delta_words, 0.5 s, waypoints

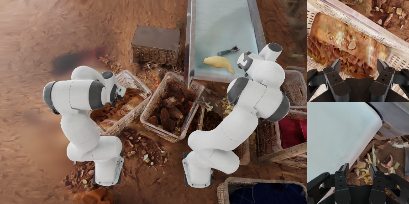R 675 1002 704, 10 99 9, 48 3 -88, 42. L -256 1157 598, 0 100 -1, -30 -1 -95, 70. Camera 1537, 1 89 46, 100 -1 0

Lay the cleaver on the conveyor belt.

R left 19 down 69 near 166 tipnear 2 ccw 2 L left 1 up 21 near 9 tipaway 0 open 1
